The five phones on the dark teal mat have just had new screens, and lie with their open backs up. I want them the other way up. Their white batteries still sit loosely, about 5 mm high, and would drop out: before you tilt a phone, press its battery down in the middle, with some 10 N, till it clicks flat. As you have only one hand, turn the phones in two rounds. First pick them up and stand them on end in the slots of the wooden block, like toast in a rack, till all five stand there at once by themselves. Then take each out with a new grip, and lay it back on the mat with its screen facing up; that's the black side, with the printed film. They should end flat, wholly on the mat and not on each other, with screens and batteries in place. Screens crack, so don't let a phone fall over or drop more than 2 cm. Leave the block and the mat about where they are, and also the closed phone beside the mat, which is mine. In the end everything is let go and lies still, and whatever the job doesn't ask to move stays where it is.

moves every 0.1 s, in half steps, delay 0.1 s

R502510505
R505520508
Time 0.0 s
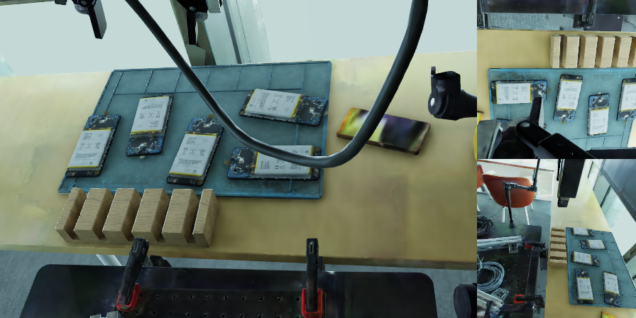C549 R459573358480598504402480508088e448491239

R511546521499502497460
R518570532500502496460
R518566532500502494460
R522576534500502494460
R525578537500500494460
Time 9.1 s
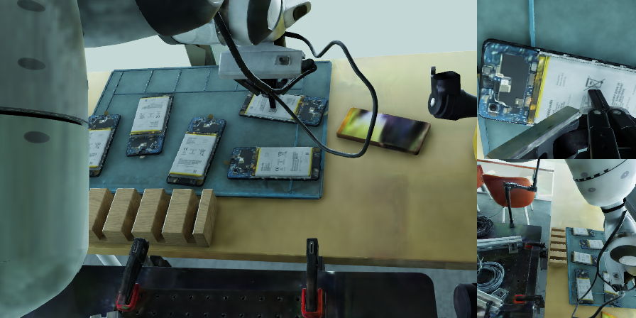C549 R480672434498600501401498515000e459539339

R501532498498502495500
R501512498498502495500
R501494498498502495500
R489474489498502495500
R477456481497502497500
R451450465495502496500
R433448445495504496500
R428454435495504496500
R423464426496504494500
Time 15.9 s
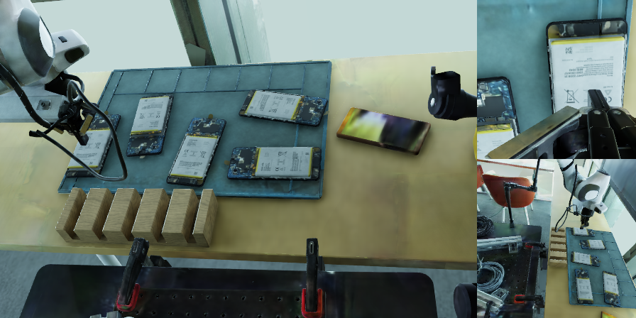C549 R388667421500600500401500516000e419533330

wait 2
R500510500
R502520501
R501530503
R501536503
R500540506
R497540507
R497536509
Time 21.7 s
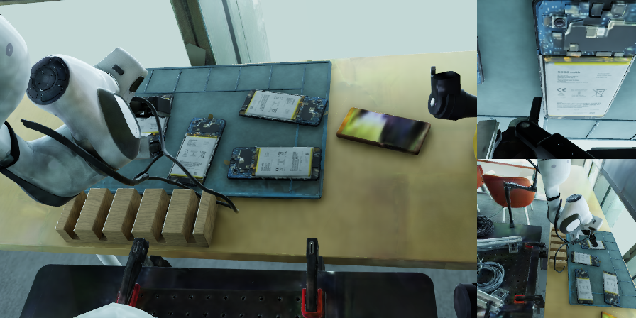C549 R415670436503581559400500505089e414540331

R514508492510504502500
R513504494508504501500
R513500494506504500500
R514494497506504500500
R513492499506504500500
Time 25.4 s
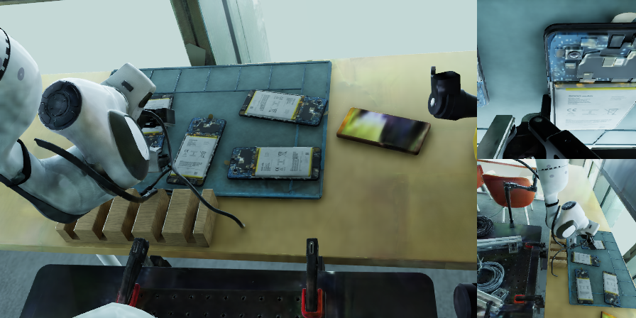C549 R417675436504578563400499507073e412545333

R500496496498500499460
R500490496498500499460
R500474494491496495460
R501460492486490493490
R501442485475484486490
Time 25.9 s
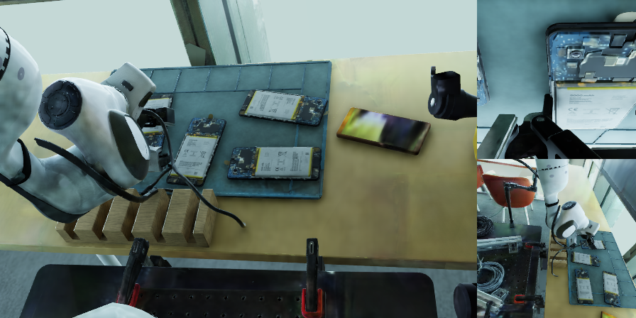C549 R417674436504578563400500506072e413544333

R504428478468476484490
R511418466461472479490
R516414452457468478490
R521416439456468475490
R520418429456466475490
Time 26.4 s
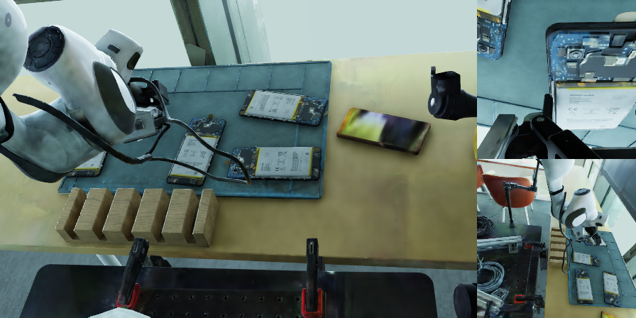C549 R418666435506588548401512490072e418532330

R524424419457466473490
R527428412459464472490
R531430407459466472490
R536432404460466470490
R539436401460466470490
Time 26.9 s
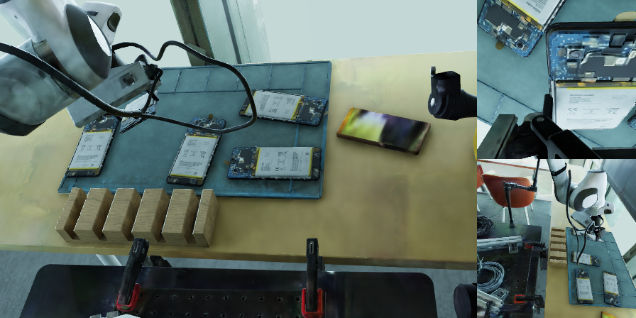C549 R420655425512596526409521465072e425518323

R543436401461466468490
R546440400463466467490
R547442398463466467490
R547446398466466466490
R549448399466468466490
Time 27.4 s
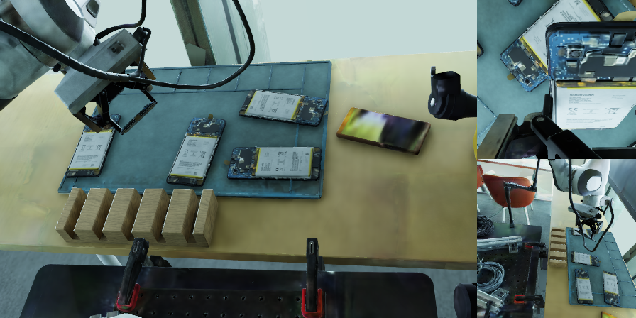C549 R425647410525597507424524440072e427510316

R550450401466468464490
R551452404467468462490
R551456408468468460490
R553460411468468460490
R552466417470468461490
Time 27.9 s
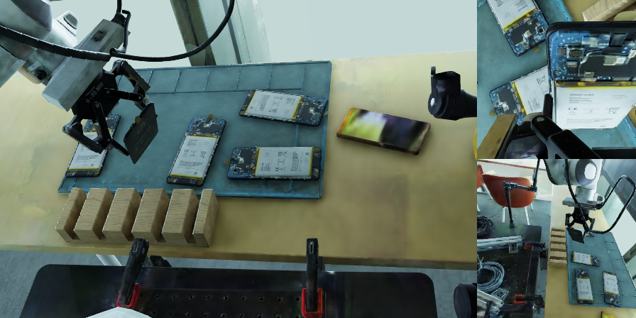C549 R430642394543590493443521420072e427506311

R554468424470468461490
R553472432470468459490
R553474439472468460490
R543476460482478468490
R542484469482478468490
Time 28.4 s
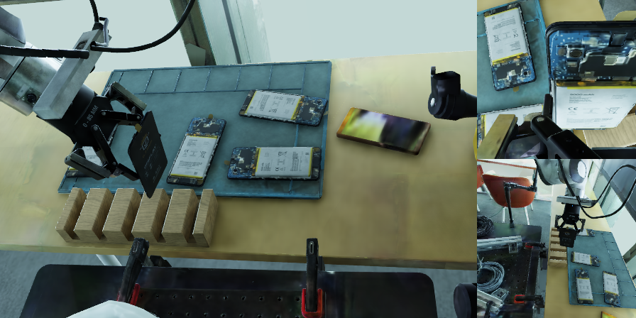C549 R435641380562577486464512407072e424506309

R541488477483480466490
R540490483485480467490
R536494488488482470490
R534494496490484471490
R534490500491486473490
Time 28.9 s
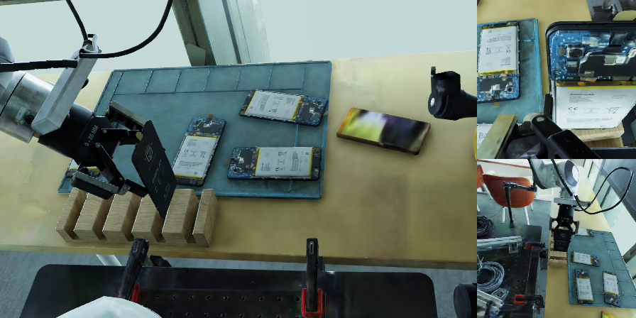C549 R438642374573567485477503403072e420508310

R530488505495488474490
R528488510496488477490
R527488512498490478490
R524486515499492478490
R522482517503494482490
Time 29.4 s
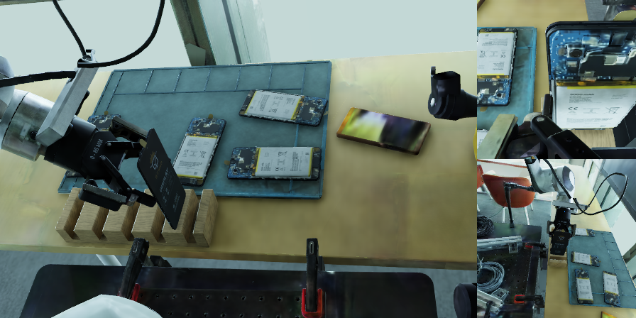C549 R441645371578560485483497401072e417511312

R518478520504496484490
R518476520505496487490
R518474520507496488490
R519476518507498488490
R516480514506498489490
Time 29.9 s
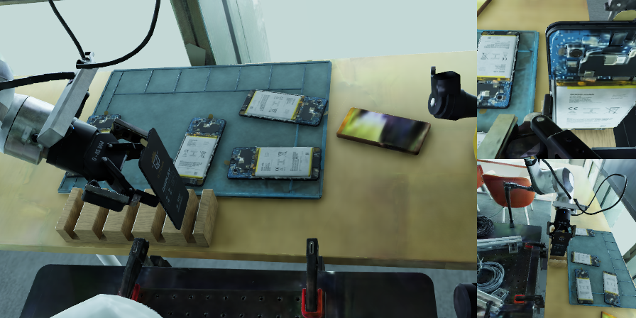C549 R442645372581557486486496401072e416512312

R511486511507500492490
R507492505506502496490
R504496501
hold
hold
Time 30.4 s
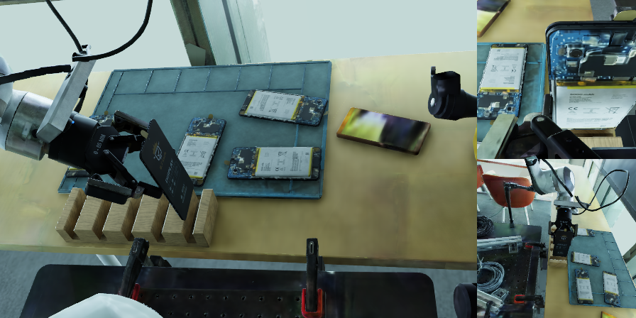C549 R443642374583555488486499401072e416512312

hold
hold
R501518498
R503532499
R503534499
R502540501
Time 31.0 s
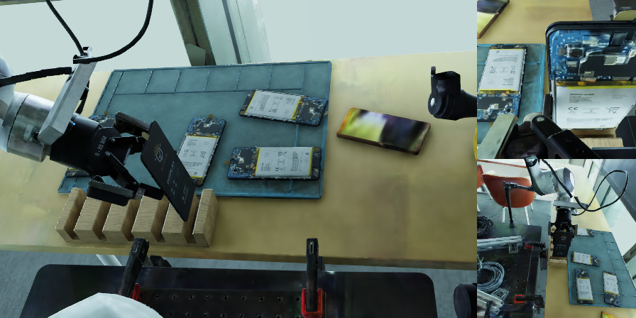C549 R444643373583554487485500401072e415513313

R500542504
R498536506
R500534506
R499532508
R500530506
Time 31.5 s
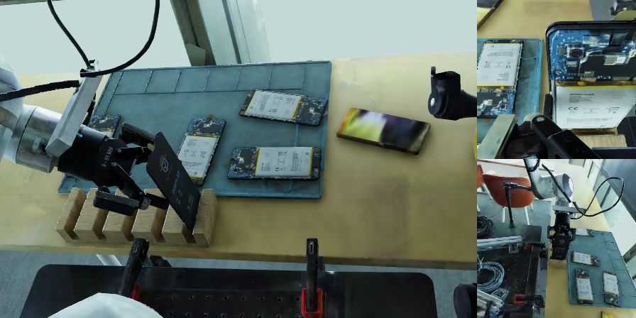C549 R444648373584553487485499401072e414516315

R500530506
R500530506
R502530507
R502524507
R502520507
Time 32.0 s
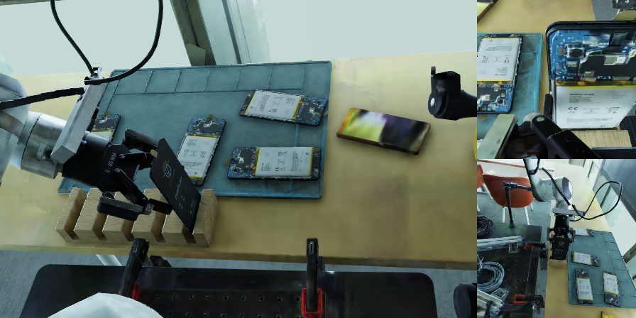C549 R444651373584553487485499401072e413518316

R500516506
R499512508
R500512506
R500512506
R500510504
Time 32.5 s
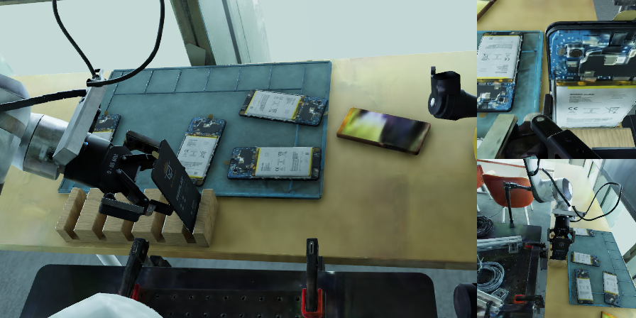C549 R444653373584553487485500401072e412518317

R499508502
R498504499
R496502499
R496500499
R497500497
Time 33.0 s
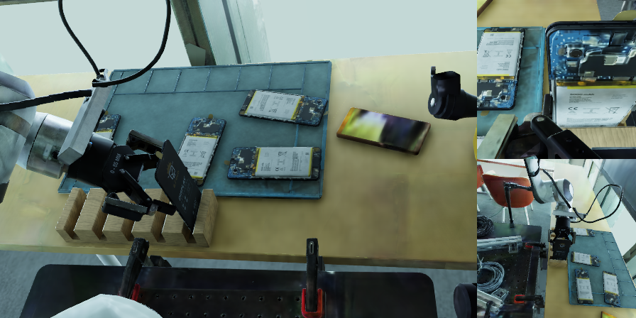C549 R445654374583555488485500401072e413519317

hold
hold
hold
R499498497500500500517
R499498497500500500517
R494496498500500500517
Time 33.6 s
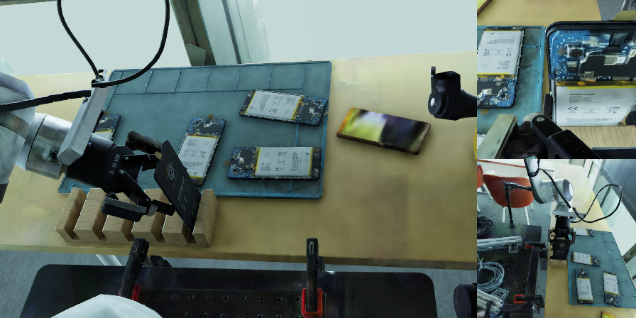C549 R445654374583555488486500401075e413519317

R489494500502500501510
R479488505507506505500
R469484510512510507500
R458482516520518514500
R449482517528526523500
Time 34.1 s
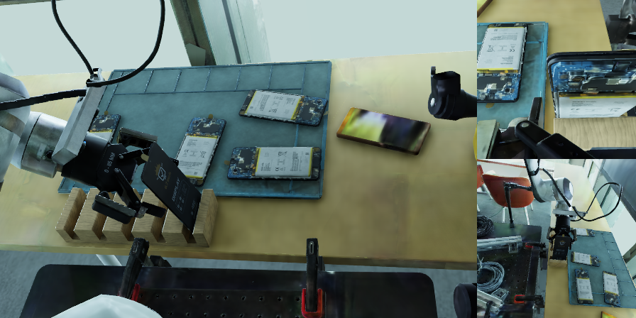C549 R442653375582556489485503401089e413518317

R443486521532532529500
R441490527535534532500
R439494533537536533500
R437498536538536536500
R434502539538536536500
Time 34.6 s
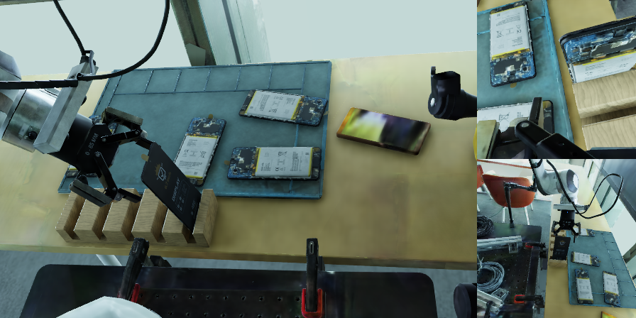C549 R432651382570570490468519407089e416515315

R433504543538536536500
R431506547537538533500
R432508549537538533500
R431510553537536533500
R432514556537536533500
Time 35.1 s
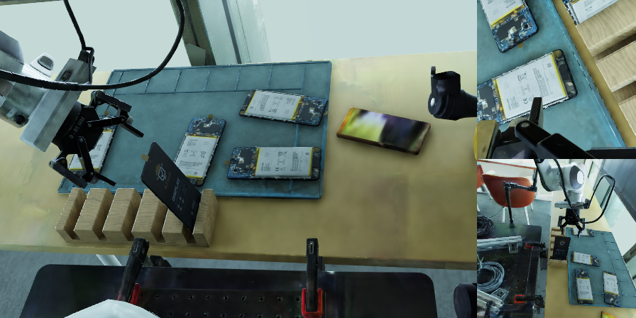C549 R421652392554584497446532422089e419513315

R433516558537536533500
R435518559537536533500
R436522562537536533500
R439528565537536533500
R443532566537536533500
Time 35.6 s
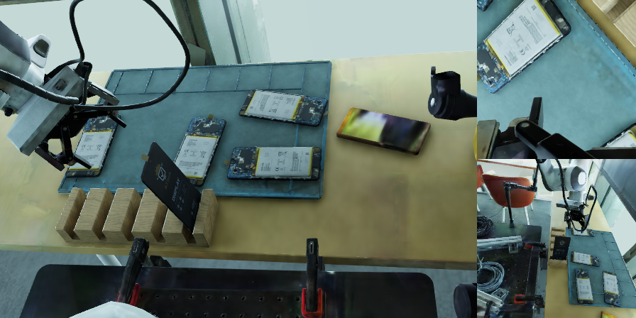C549 R409654403536593510426535443089e419513316

R447534568538536531500
R451534567538536531500
R452534565538536529500
R454536562538534529500
R456536560539534527500
